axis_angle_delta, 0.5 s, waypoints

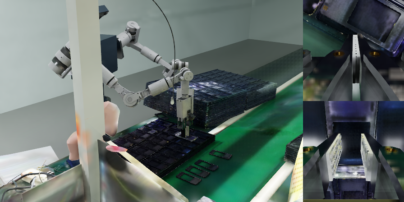R 551 -168 83, 5 -2 -100, -34 -94 0, 23. L 490 35 53, 7 -31 -95, -98 -19 -1, 0. Camera 936 -1739 849, -32 88 -34, 94 34 0

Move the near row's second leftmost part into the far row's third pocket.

right position: 0.2 -0.1 -1.4; rotation: 0.55 -0.57 -0.61 0.3; gripper: 3.2
left position: -0.1 -0.1 -0.2; rotation: 0.48 0.88 -0.06 0.4
